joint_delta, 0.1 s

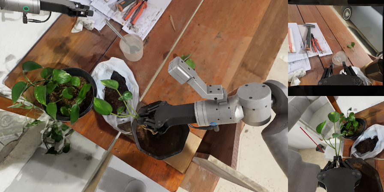R joints 65 35 -68 -99 71 51 51, 292 84 271, -40 82 -41, 84 14 -53, 8. L joints -80 76 82 -69 -80 37 -50, 543 387 252, 57 -63 -52, -51 -77 38, 32. Camera 218 43 751, 26 12 -96, 41 -91 0

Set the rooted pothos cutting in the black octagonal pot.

R501500499503498499502498 L500500500500500500500499
